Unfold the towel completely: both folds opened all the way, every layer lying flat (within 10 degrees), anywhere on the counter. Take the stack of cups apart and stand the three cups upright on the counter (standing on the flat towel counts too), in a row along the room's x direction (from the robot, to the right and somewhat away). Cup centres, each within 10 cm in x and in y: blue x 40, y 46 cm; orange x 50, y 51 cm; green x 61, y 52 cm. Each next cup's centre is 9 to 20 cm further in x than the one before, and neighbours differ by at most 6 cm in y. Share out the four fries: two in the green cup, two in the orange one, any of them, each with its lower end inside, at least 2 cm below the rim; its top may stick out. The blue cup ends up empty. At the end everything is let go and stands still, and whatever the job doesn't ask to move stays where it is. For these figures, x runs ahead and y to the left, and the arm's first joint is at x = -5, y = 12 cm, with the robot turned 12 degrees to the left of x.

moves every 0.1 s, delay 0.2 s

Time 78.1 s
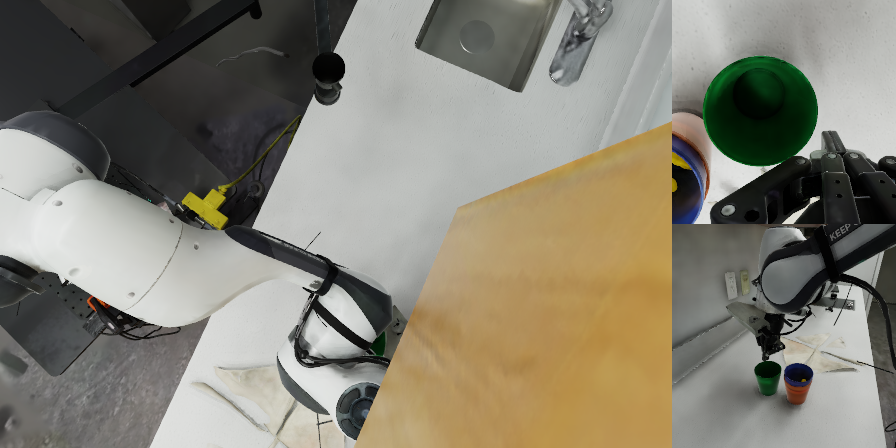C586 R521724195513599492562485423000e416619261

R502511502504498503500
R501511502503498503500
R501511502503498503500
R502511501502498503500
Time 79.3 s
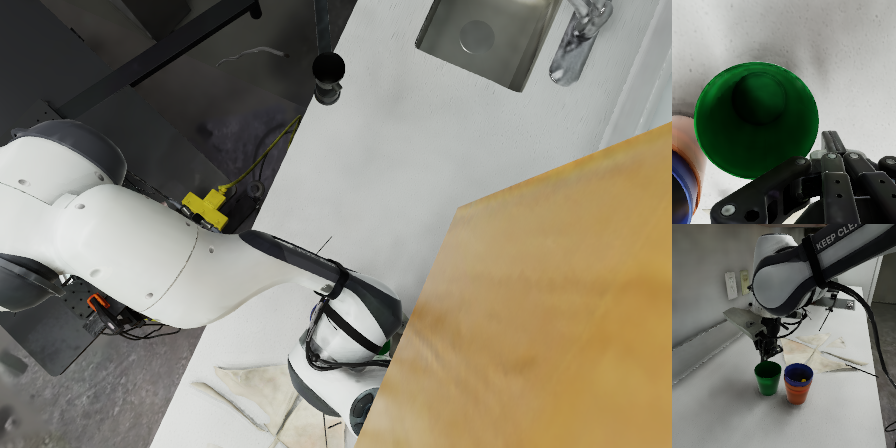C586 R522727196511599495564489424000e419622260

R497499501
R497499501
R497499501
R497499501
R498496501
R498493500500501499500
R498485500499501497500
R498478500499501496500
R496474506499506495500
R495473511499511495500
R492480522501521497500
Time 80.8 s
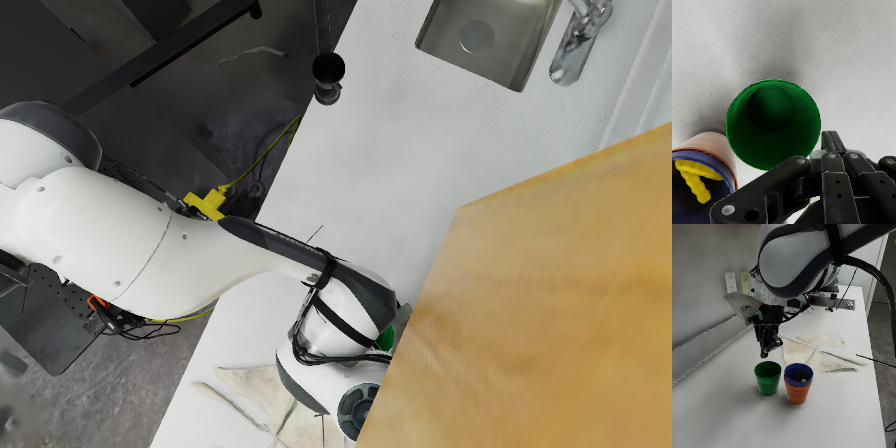C586 R521718202514599495544489411000e414616264

R489499519503521501500
R492498510502514501500
R494497505501509500500
R496496502501505500500
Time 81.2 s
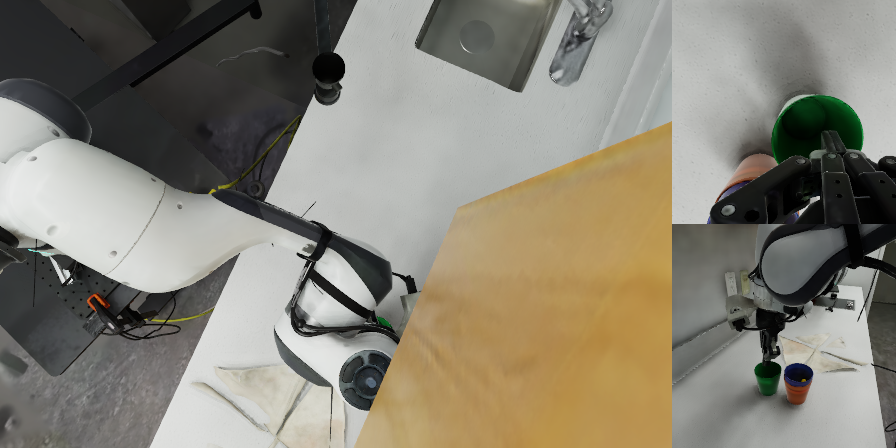C586 R519719209511599495524493403000e413615268

R497496502500503499500
R498496503
R498496503
R499496503
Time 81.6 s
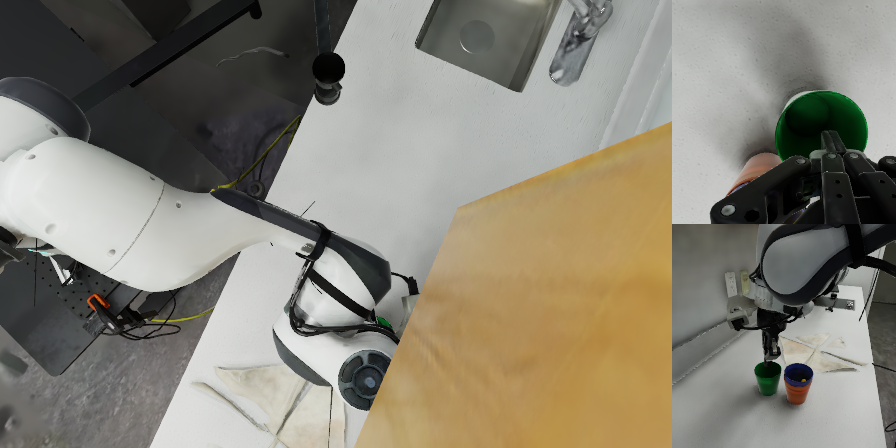C586 R518718209510599495521493402000e412614269

R500497502
hold
hold
R501501498
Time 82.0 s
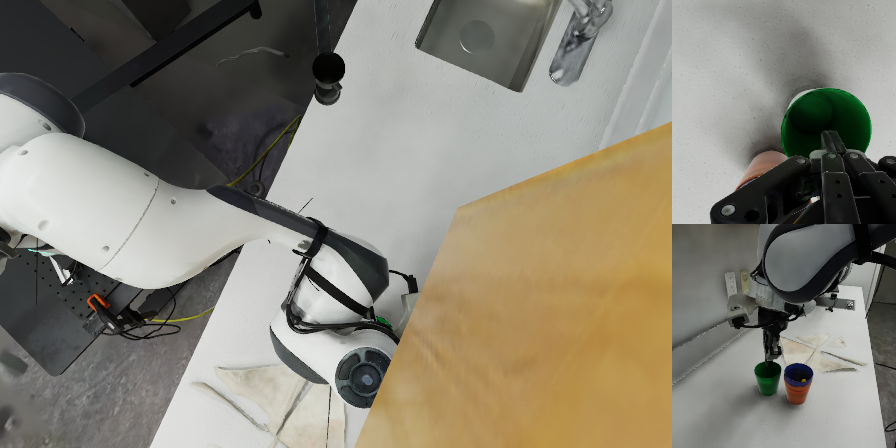C586 R517717210511599496519494402000e411614269

R501501498
R502501498
R502500498
R502500499
hold
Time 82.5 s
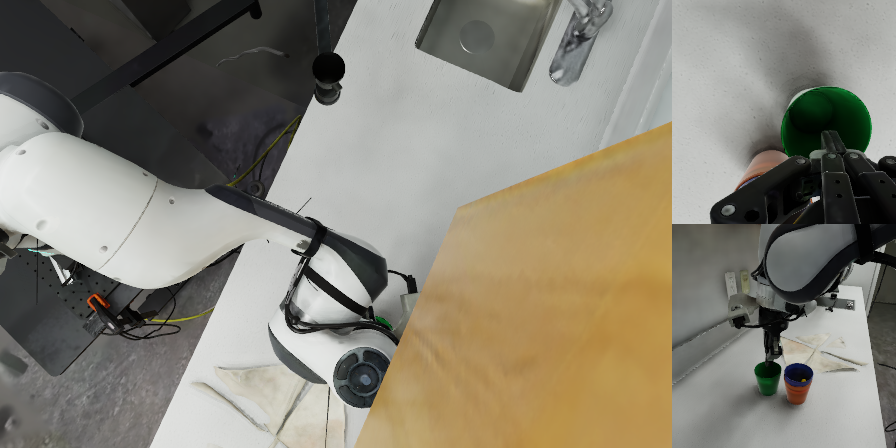C586 R517717210511599495519493402000e411613269

hold
hold
R500501499500500501540
R500501499500500501540
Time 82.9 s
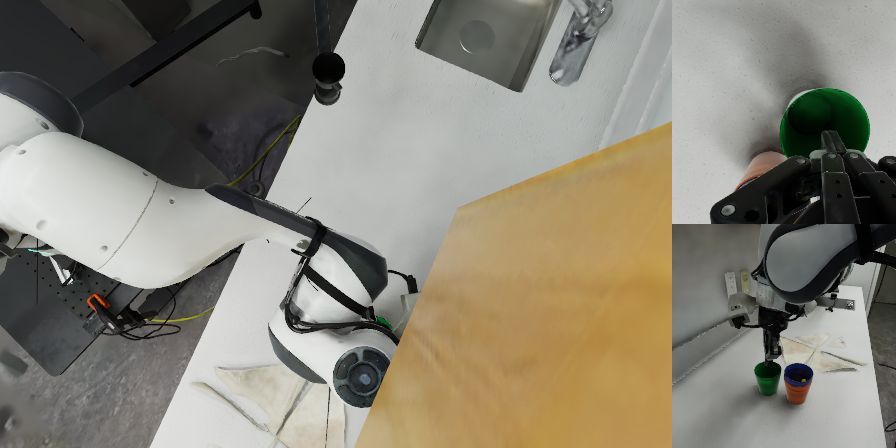C586 R517717210511599495519493402000e411613269

R500501499500500501540
R500501499500500501540
R500501499500500501540
R500501499500500501540
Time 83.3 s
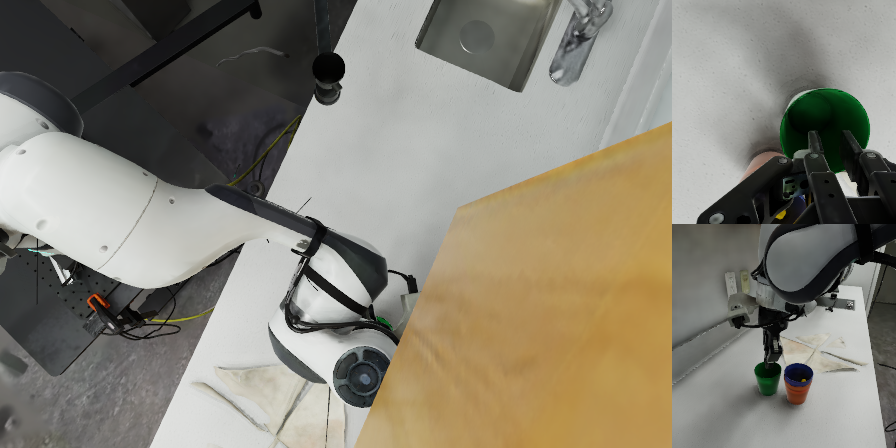C586 R517717210511599495519493402029e411613269

R500501499500500501540
R500501499500500501540
R500501499500500501534
R500501499500500501526
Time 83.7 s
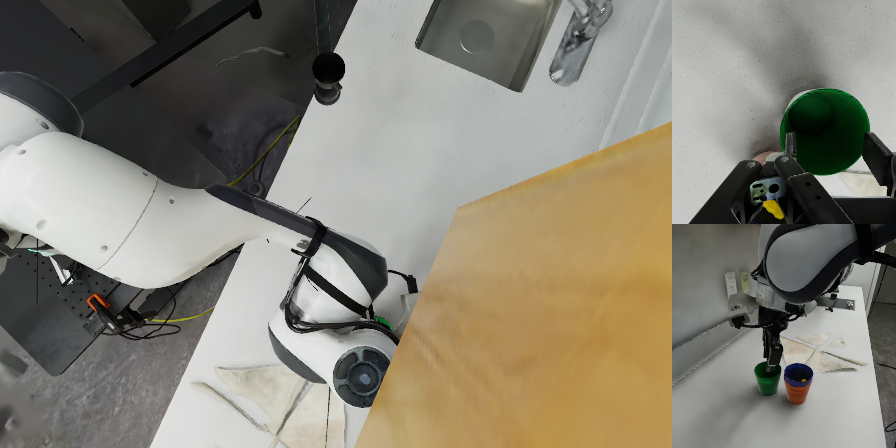C586 R517717210511599495519493402063e411613269

R500501499500500501517
R500500499500500501508
hold
hold
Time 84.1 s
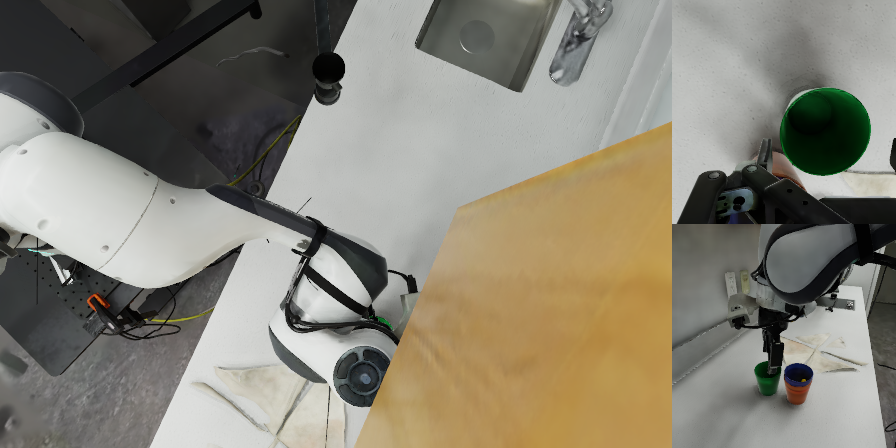C586 R517718210511599495519493402088e411614269

hold
hold
hold
hold
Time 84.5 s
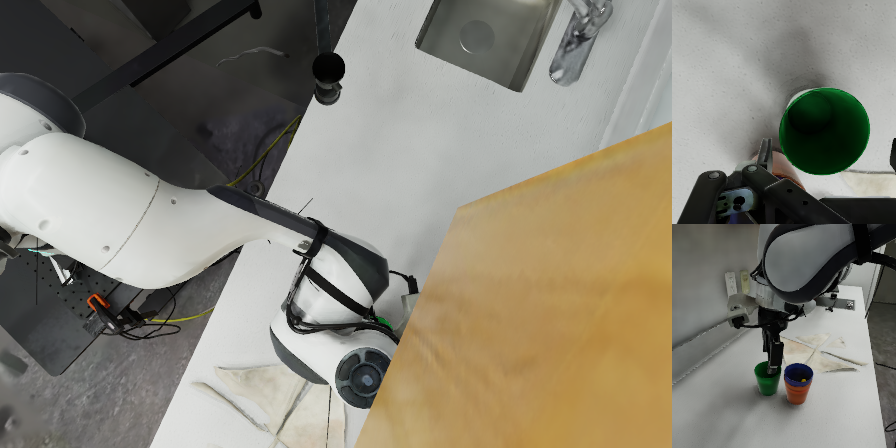C586 R517717210511599495519493402088e412614269

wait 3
R500501501
R501503501
R501506500
R502509500
R503512500
R505514500
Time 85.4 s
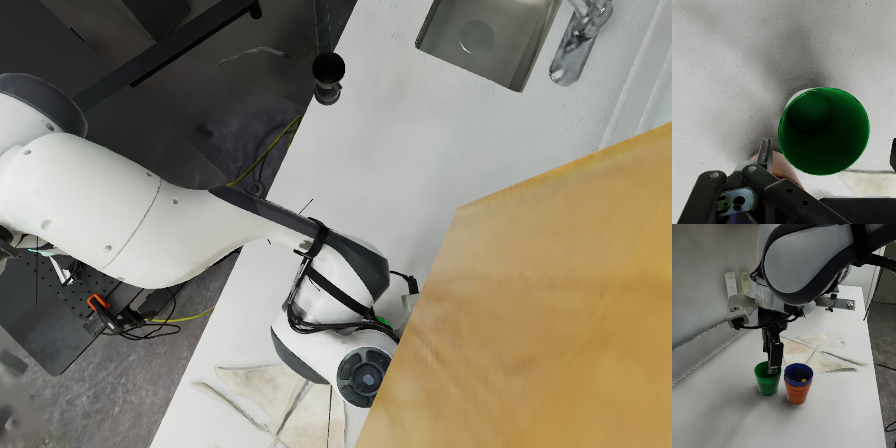C586 R517718210510599495519493402088e412615269

R506515500
R507515499
R508515499501500497500
R509515499501500496500
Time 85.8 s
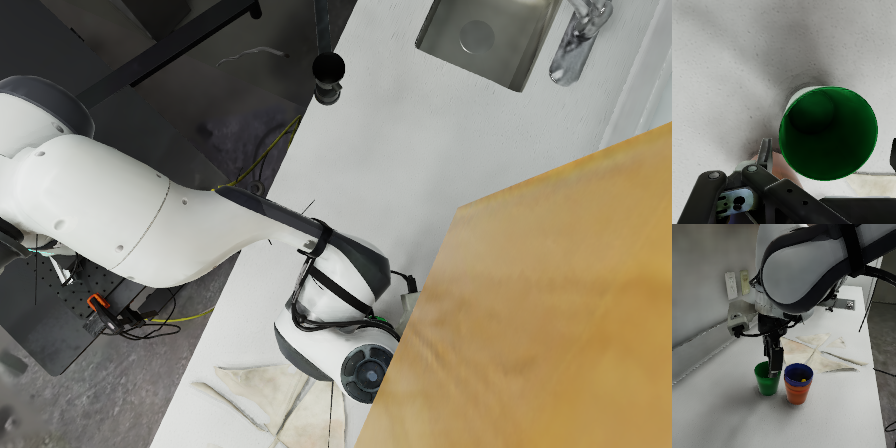C586 R517722210508600495520493402088e414616269

R509514499500500496500
R509513499500500496500
R509510500500500496500
R509508500500500496500
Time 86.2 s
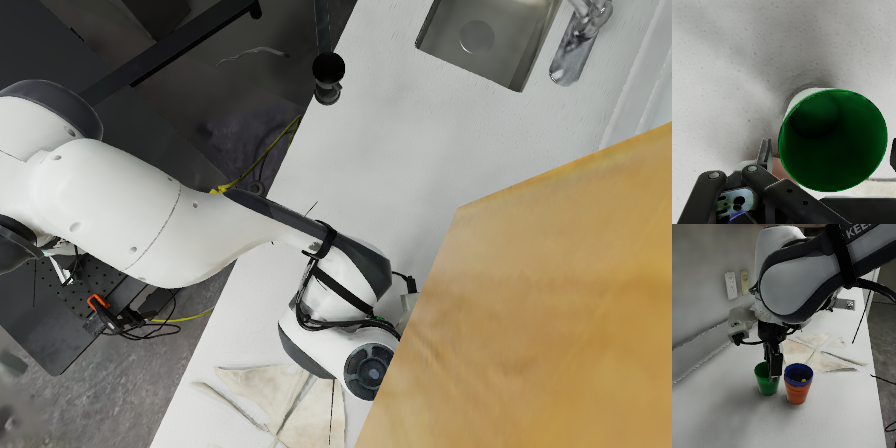C586 R517726209507600495519494402088e415618269

R509505499500500495500
R509503499501500495500
R508501500501500495500
R508501500501499496500
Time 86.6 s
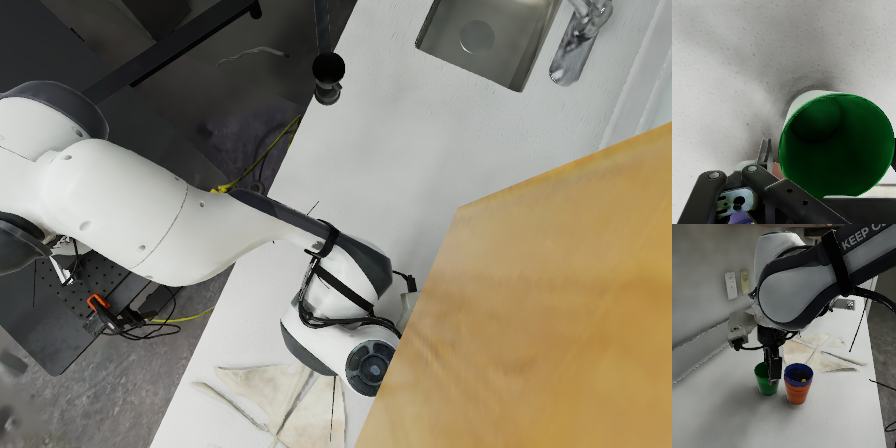C586 R517728209507600494519493402088e416619269

R508501500500499496500
R508501500500499496500
R506501500500499496500
R503501500
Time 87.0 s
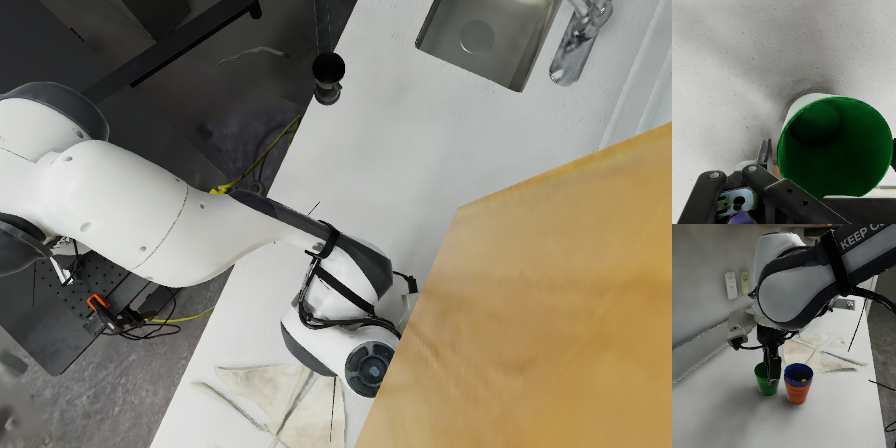C586 R518728209509599495518493402088e416619269

hold
R498501500
R497501501
R497501501
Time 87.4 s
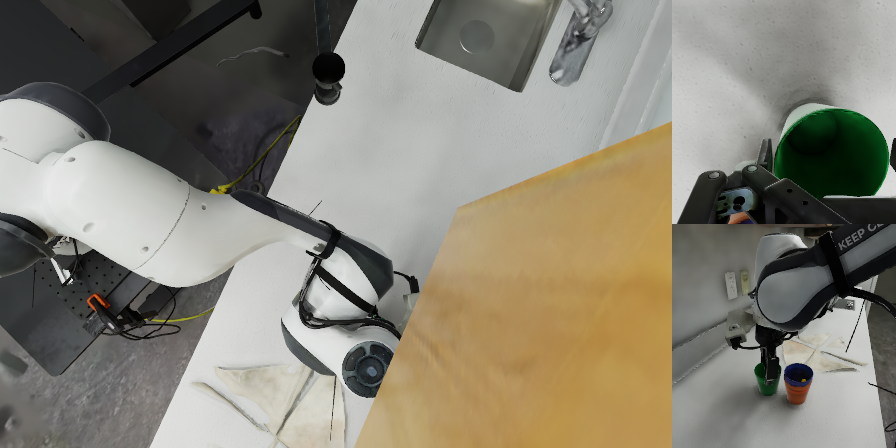C586 R520728209511599495519493402088e416619269

R498500501
R498499502
R499498502
R499498502
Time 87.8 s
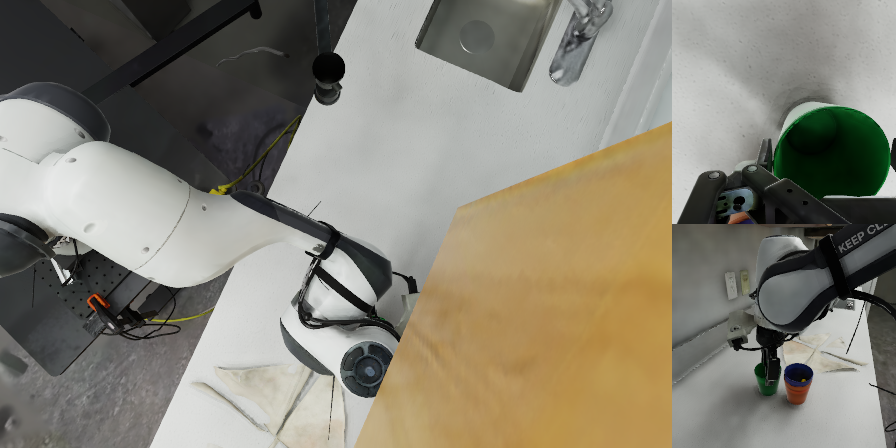C586 R519729209511599495519493402088e416619269

R499498502
R499498502501500500460
R499498502501500500460
R499496502501500500460
R499494501501500500460
R499491498501500501460
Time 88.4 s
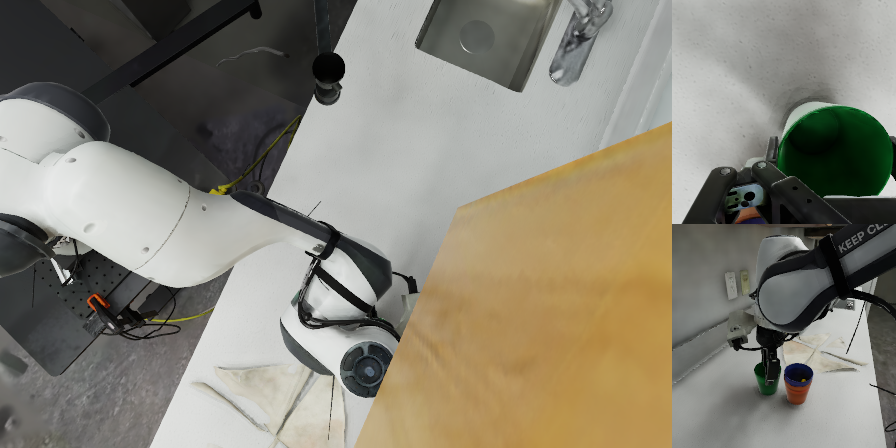C586 R519728209511599495519493402078e416619269

R499488495500500501460
R499488485
R498488476
R498492467
